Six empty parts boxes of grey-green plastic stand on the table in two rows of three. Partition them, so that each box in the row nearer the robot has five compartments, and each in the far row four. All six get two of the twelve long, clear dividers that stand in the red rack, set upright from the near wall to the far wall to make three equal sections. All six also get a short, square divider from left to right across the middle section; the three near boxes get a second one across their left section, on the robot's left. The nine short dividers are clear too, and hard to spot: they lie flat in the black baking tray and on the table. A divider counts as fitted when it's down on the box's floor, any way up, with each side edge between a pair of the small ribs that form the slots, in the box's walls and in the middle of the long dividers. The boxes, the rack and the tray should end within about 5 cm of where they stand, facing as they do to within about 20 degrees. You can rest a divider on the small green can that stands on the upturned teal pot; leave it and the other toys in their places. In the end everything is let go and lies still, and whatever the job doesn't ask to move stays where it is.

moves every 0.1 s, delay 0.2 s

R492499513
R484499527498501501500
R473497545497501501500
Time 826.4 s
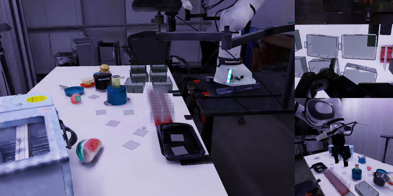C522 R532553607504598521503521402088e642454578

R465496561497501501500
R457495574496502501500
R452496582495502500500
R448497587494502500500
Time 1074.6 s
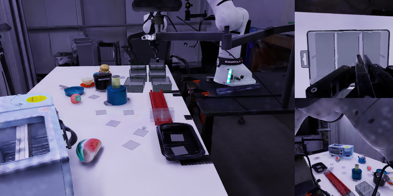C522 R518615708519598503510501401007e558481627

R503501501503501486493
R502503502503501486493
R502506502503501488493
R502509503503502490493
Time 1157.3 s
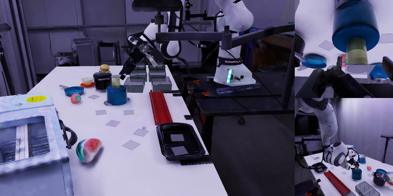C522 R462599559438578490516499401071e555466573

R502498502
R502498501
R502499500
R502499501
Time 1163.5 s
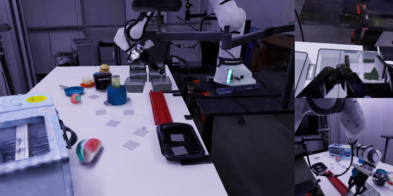C522 R520607611576565501507493400048e550475606

R500499504
hold
hold
hold
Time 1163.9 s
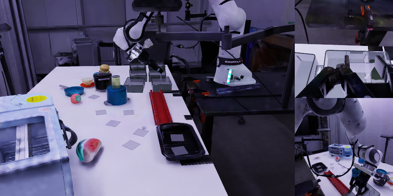C522 R519606614576564503507497400048e549476606

R499502500
R499505501
R498507501
R500506500
R500505499
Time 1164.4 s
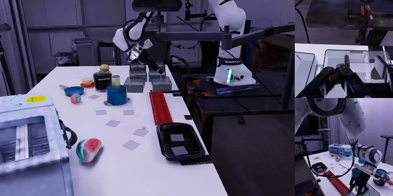C522 R519607613577564504507497400048e549476606

R500503499
hold
hold
hold
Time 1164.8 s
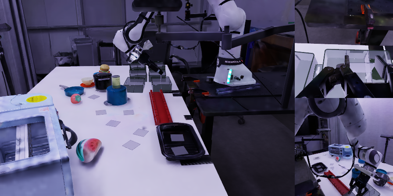C522 R519608613577563504507497400048e548477606

R499502499500501502490
R498504499
R499505499
R500505499
R500506499
R500507499
R501508499
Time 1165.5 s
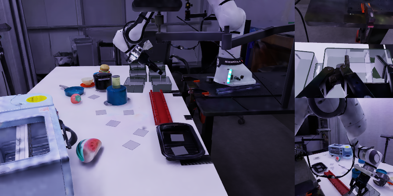C522 R519609613577564503507498400048e548477606

R501508499
R500507499
R500507499
R500509500
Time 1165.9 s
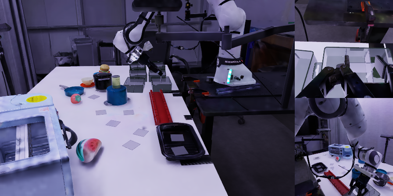C522 R519610613577564503506497400048e548478607

R499511500
R499509500
R499509500501500501490
R499509500
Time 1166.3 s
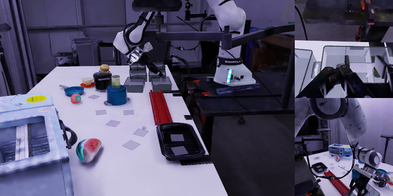C522 R519612613577564503506497400048e547479607

R500510499502500501490
R500511499
R501512499
R501512499502500500490
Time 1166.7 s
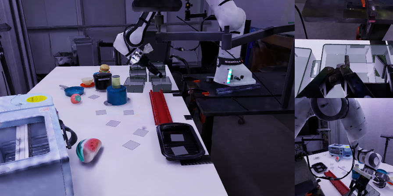C522 R519614613576564504506498400048e546480607

R500509500
R500506500
R499504500
R499503500
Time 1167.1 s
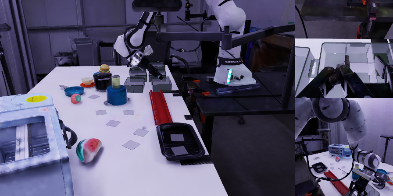C522 R520616613577564505506500400048e545481607

R499502500
R499502500
R499502500
hold
hold
